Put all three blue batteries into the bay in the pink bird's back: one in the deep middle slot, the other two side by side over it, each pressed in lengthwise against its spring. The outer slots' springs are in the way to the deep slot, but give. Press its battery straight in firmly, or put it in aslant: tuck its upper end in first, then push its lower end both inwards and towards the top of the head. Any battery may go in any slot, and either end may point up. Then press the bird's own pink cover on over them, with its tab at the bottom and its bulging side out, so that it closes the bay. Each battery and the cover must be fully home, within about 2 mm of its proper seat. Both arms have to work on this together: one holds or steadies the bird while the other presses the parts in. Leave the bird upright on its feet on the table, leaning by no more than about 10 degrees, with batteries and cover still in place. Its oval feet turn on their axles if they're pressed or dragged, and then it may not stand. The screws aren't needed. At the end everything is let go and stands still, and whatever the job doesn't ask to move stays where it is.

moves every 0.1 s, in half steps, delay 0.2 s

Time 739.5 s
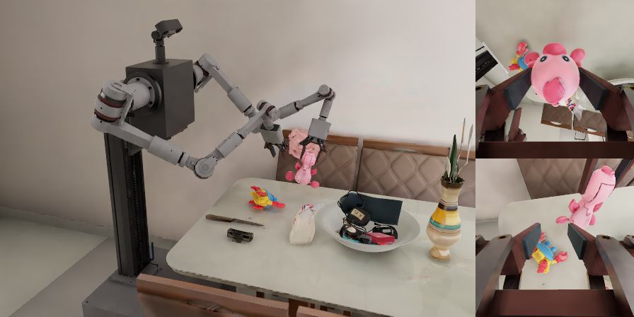C520 R551673731527582550588500453043e472655645 L584685741468588465591518462064e533650787

L529538508525494486490e497504500
L549560518542490473490e494508499
L560560519548492464490e493512498
L558548516542496463490e492510496
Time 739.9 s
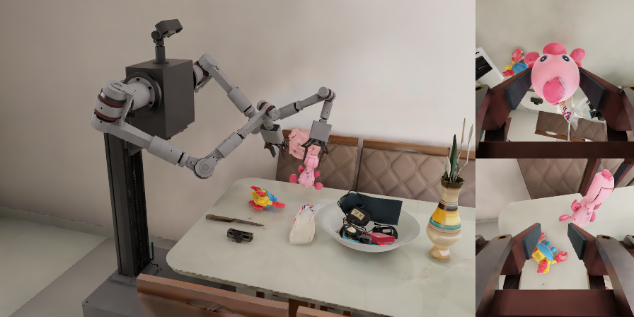C520 R551673731527582550588500453043e472655645 L589690743477594477594515469064e533650787

L539526511526498475490e496506498
L512508503510500493490e499502498
hold
hold
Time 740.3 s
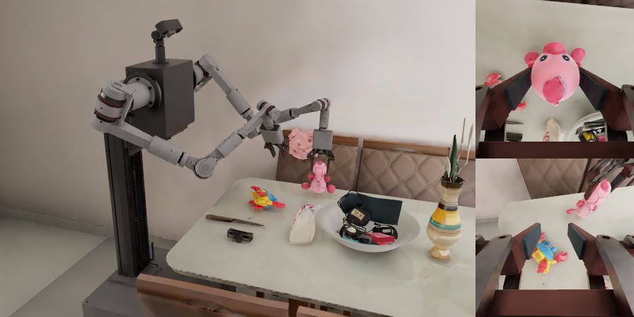C520 R551673731527582550588500453043e472655645 L599699747498600501597502474064e532652787

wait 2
L499514498e496506501
L499540498e489516506
L499546498e488518507
L498526501e492510503
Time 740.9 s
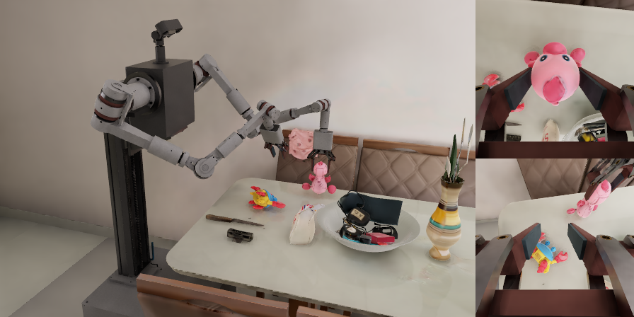C520 R551673731527582550588500453043e472655645 L600700746498600501597502475064e532652787

L498504501
hold
hold
hold
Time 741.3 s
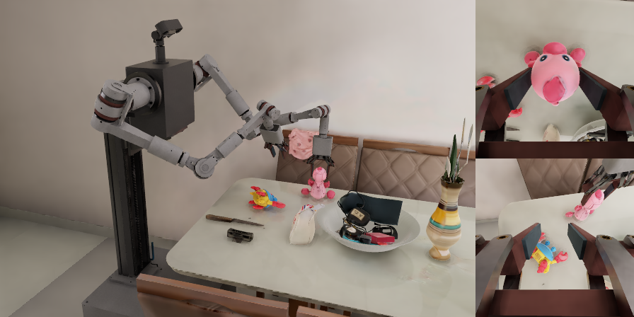C520 R551673731527582550588500453043e472655645 L599706746498600501597502475064e530654787

R500500500500500500535 L500500500500500500516
R500500500500500500535 L500500500500500500516
R500500500500500500523 L500500500499500498514
R500500500500500500506 L500500500500500500505
L500498500
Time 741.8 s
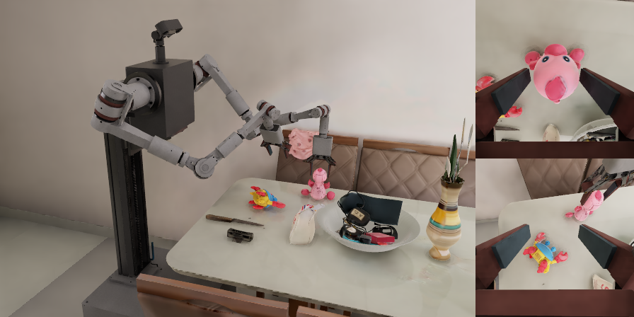C520 R551673731527582550588500453075e472655645 L600705746498600501597502475076e530654787

hold
R495490494 L500488500
R490482487 L500478500
R493482488 L502476499
